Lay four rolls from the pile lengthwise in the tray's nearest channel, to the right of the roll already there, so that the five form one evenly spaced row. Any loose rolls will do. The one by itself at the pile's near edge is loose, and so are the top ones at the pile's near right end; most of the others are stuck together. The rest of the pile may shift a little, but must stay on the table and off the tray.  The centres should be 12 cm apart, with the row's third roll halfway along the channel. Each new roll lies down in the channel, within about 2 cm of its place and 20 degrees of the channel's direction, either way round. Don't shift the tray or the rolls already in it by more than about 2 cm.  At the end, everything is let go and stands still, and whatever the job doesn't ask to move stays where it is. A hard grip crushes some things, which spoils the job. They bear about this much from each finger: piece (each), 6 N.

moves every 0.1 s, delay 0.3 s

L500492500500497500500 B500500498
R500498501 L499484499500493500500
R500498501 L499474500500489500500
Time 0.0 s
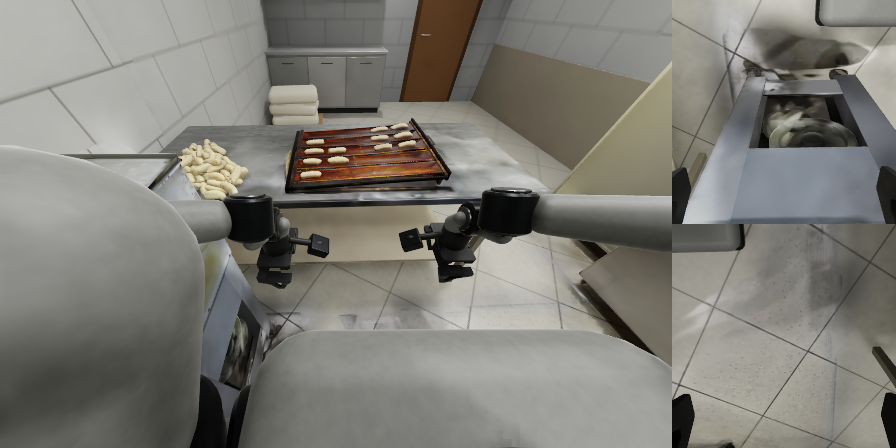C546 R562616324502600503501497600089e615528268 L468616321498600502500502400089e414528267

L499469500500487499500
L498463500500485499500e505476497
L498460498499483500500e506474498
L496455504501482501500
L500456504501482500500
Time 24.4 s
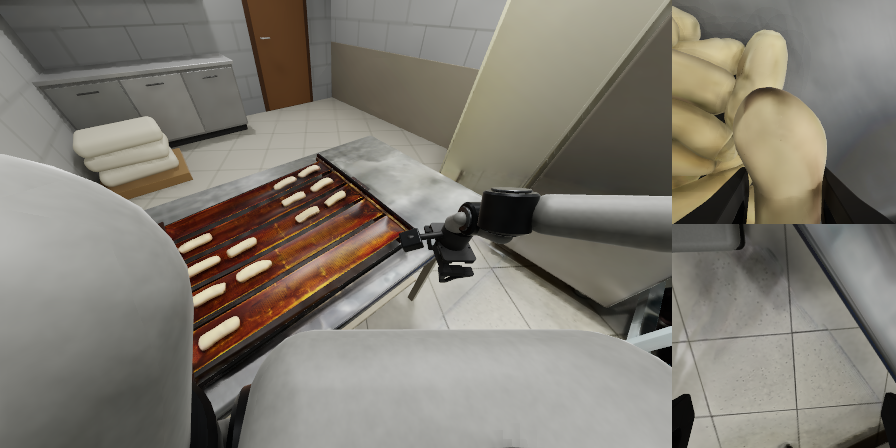C546 R562616324502600503502497600089e614529267 L370618247493597524596500529033e426502215

L519499513498507502500
L524499516498510502500
L529500519498512501500
L514499510498506502500
L515499510498506502500
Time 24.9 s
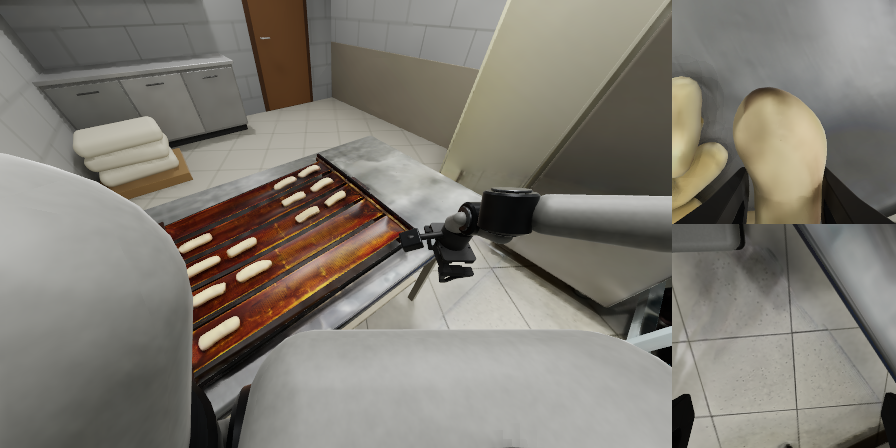C546 R562616324502600503502497600089e614529267 L386618257498598522600501509033e428501213

L522500514497509502500
L531500522498512501500
L516500512499507501500
L517500512499507501500
L522500516497510502500
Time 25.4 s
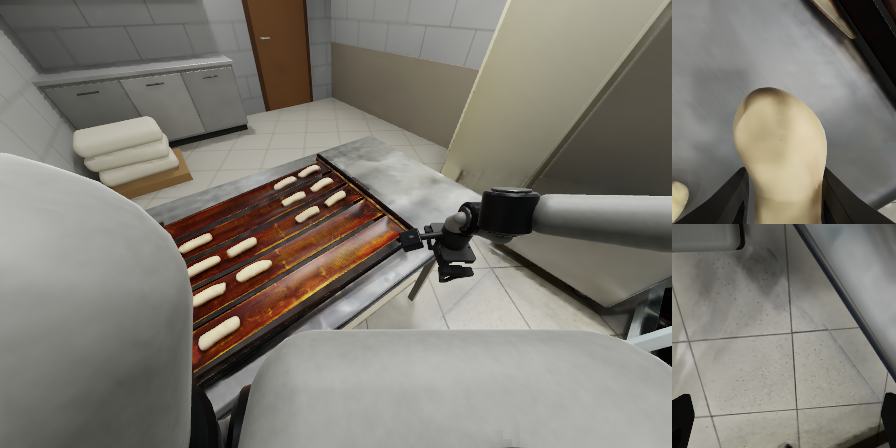C546 R562616324502600503502497600089e614529267 L395618264499598518600503494033e428501213

L531500523498513501500
L519501514499508501500
L517501511498507501500
L522501516497510502500
L532500524498513501500
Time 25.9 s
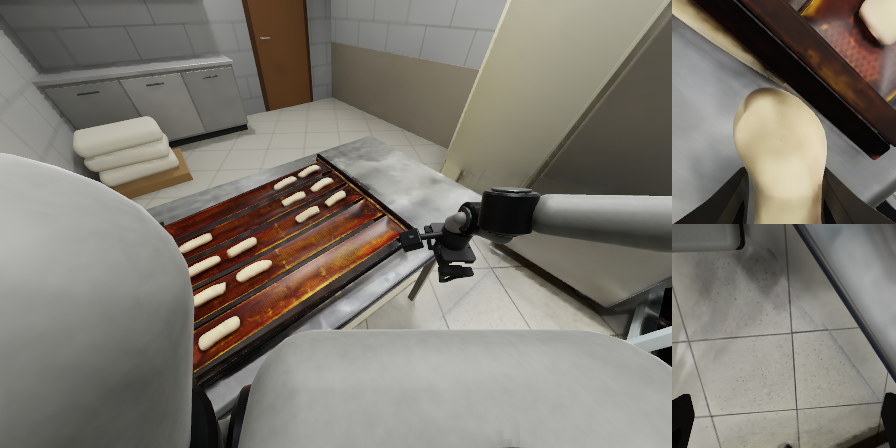C546 R562616324502600503502497600089e614529267 L408618273501599516597503476033e425502217

L520501514499508500500
L518501512499507501500
L523501517498510502500
L533500524498513500500
L521501514499508500500
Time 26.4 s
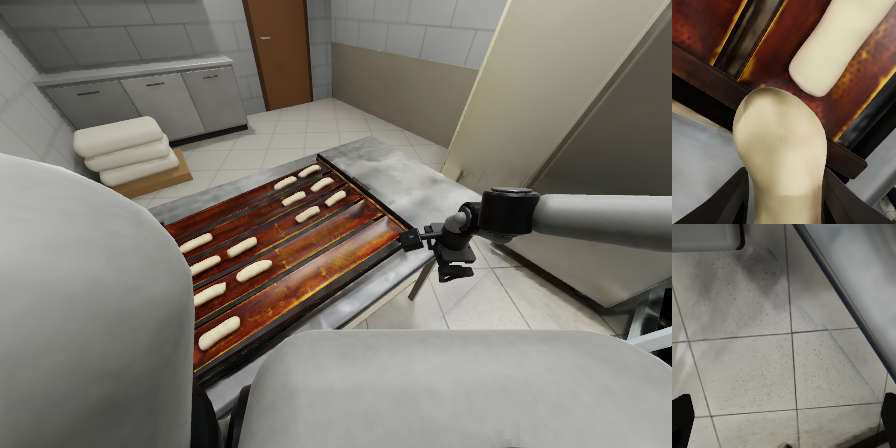C546 R562616324502600503502497600089e614529267 L417618280501599511592503462033e422504222

L519501512499507501500
L525501516498510501500
L535500523498513499500
L523501513498508499500
L521501511498507500500
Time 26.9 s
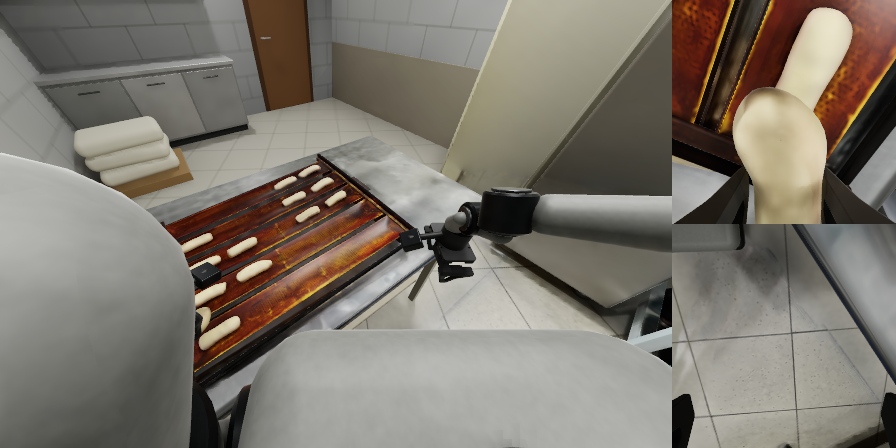C546 R562616324502600503502497600089e614529267 L429618289500600508583504445033e417507231

L526501515497509501500
L535501522498513500500
L524501512499508499500
L521507509498506499500e502506526
L524512514498507500500e504510536
